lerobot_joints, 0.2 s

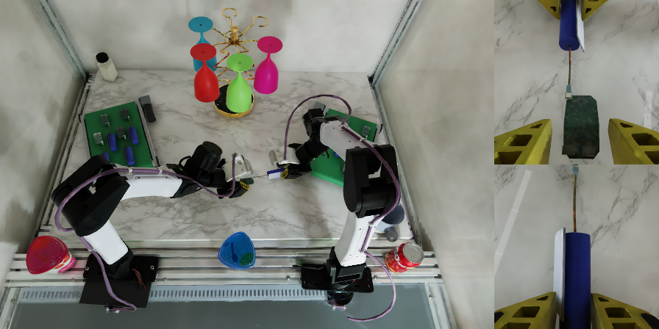R joints 13 108 73 -56 -33 -98, 310 -148 61, -12 54 -83, 94 32 7, 22. L joints -42 96 43 12 22 19, 261 -27 73, 25 -76 -60, -95 -31 0, 39. Camera -175 -30 946, 49 0 -87, 4 -100 3
{"right_j1.pos": 12.7, "right_j2.pos": 108.3, "right_j3.pos": 73.0, "right_j4.pos": -55.9, "right_j5.pos": -33.4, "right_j6.pos": -98.4, "right_grip.pos": 24, "left_j1.pos": -41.6, "left_j2.pos": 95.6, "left_j3.pos": 43.2, "left_j4.pos": 11.7, "left_j5.pos": 22.1, "left_j6.pos": 19.0, "left_grip.pos": 42}

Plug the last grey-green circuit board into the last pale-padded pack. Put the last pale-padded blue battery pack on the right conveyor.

{"right_j1.pos": 12.0, "right_j2.pos": 108.2, "right_j3.pos": 73.4, "right_j4.pos": -56.6, "right_j5.pos": -33.0, "right_j6.pos": -99.1, "right_grip.pos": 0, "left_j1.pos": -41.5, "left_j2.pos": 94.2, "left_j3.pos": 42.5, "left_j4.pos": 10.5, "left_j5.pos": 22.1, "left_j6.pos": 18.5, "left_grip.pos": 42}
